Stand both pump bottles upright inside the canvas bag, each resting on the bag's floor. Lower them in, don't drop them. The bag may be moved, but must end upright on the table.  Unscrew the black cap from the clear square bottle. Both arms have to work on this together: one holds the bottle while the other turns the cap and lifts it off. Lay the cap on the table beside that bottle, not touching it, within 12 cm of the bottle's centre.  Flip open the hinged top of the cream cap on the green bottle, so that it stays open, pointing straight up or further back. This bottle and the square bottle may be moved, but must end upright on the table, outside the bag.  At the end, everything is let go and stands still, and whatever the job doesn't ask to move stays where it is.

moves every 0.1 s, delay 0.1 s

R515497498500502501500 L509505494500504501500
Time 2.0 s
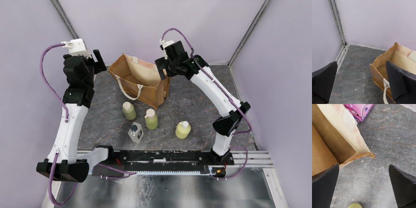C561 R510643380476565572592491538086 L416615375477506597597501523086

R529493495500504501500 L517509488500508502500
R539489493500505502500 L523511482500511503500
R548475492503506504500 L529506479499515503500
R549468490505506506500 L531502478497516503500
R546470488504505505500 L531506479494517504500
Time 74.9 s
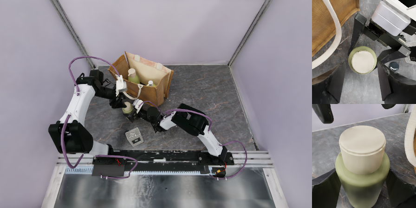C561 R445696349409495542542500591069 L449672348576564511517497402056

R500516499498499495490 L505493501504504491500
R501516499497500495490 L504490500504502493500
R501516499497500495490 L504491499503501493500
R501516499497500495490 L504491499502501494500
R501516499497500495490 L503492499502501494500
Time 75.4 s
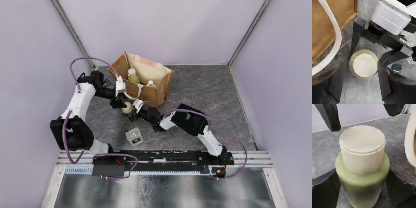C561 R445695349409494542542500591069 L450673349580560509513498401056

R502516499498500495490 L502494499501500496500
R502515498498500495490 L501496499
R502515498498500495490
R502514499498500495490
R502513499498500496490
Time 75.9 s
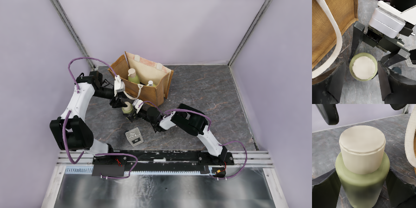C561 R445696349409494542542500591069 L451671349582556509512498401056

R502513499498500496490
R502513499498500496490
R502513499498500496490
R502513498498500496490
R502513499498500496490
R502513499498500496490
R502513499498500496490 L499502500
R502513498498500496490 L499502500
R502513498498500496490 L499502500
R502513499498500496490 L507509499
R502513499498500496490 L513514499
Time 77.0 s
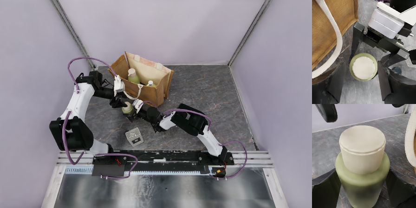C561 R445696349409494542542500591069 L451671349582556510512499401056

R502513498498500496490 L514515498
R502512499498500496490 L513516500
R502513499498500496490 L509517503
R502512499498500496490 L506520503
R502513498498500496490 L504520503
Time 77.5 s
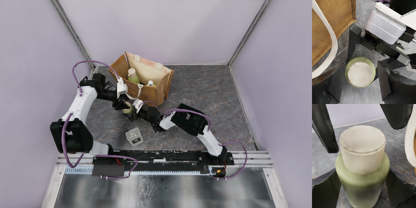C561 R445696349409494542542500591069 L454675348583555510514497401056

R502513499498500496490 L503516503
R502513499498500496490 L503512503
R502513499498500496490 L503509502
R502513499498500496490 L503508501
R502513499498500496490 L503508500
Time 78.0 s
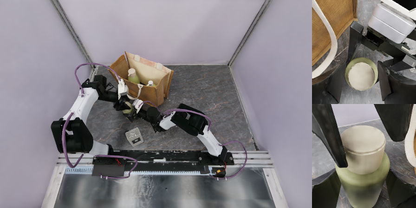C561 R445696349409494542542500591069 L454678348583555511514498401056

R502513498498500496490 L503508499500502502495
R502512499498500496490 L503506499500502502495
R502513499498500496490 L501504500500501502495
R502513498498500496490 L499504501500500501495
R502512499498500496490 L499503500499500501495
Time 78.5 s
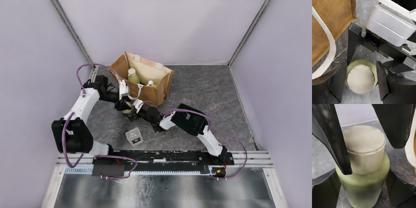C561 R445696349409494542542500591069 L455679348582556510512499401051

R502513499498500496490 L499502500499500500495
R502513499498500496490 L499501500499500500495
R502513499498500496490 L499501500499500500495
R502513499498500496490 L499501499499500500495
R502513498498500496490 L500501499498500500495
